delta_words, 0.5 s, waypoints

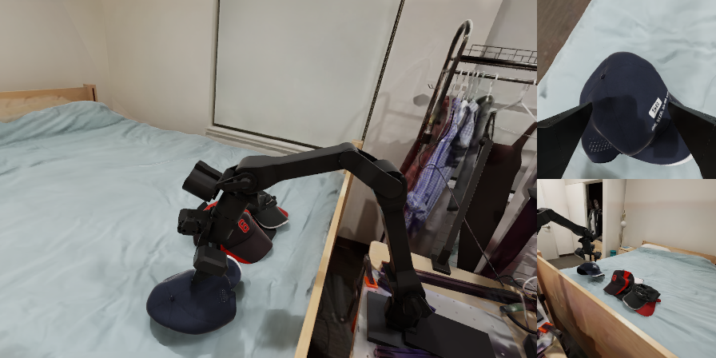R -106 435 463, -40 91 -12, -16 6 98, 86. Camera 592, 5 42 91, 99 -11 0

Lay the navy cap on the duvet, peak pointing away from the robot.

R left 5 down 5 near 8 tipaway 8 ccw 11 tipright 15 close 1
